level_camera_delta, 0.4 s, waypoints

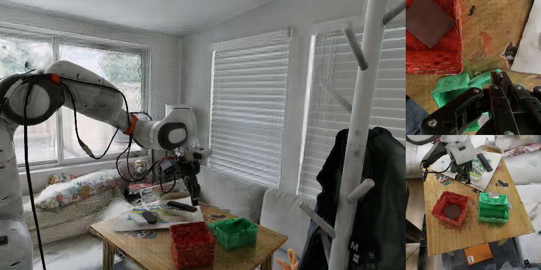R -13 379 915, 17 99 4, -28 1 96, 8. Camera 519, 1 14 99, 100 -4 0

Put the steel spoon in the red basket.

R426444385494500523492
